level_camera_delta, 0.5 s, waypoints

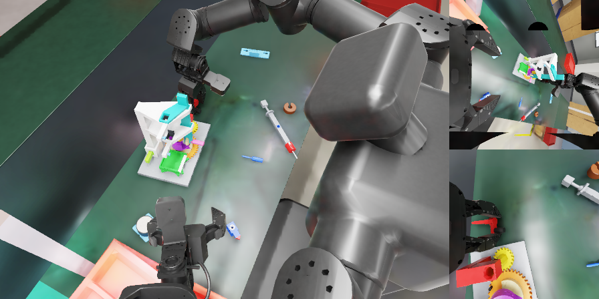R -102 871 717, 0 99 16, -49 15 -86, 47. L -85 696 254, -8 71 70, 99 0 12, 108. Camera 886, 0 85 52, 100 0 0

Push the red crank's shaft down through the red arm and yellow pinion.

R501491502500500500458 L500500500500500500501
